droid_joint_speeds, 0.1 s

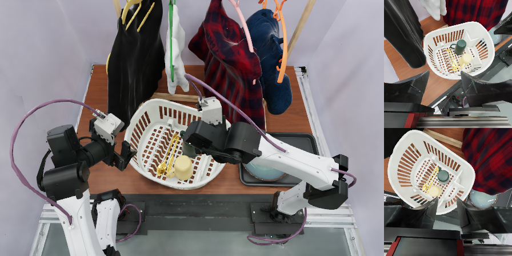R joints 73 87 98 -72 38 46, 179 -21 293, 70 17 -69, 26 -96 2, 52. L joints 18 37 66 -70 44 31, 156 240 305, 72 -51 -47, -57 -82 0, 86. Camera -151 30 965, 48 0 -88, 1 -100 1

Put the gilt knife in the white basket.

[0.00, -0.01, -0.03, 0.02, 0.00, 0.00, 0.40, 0.00, 0.00, 0.00, 0.00, 0.00, 0.00, 0.00]
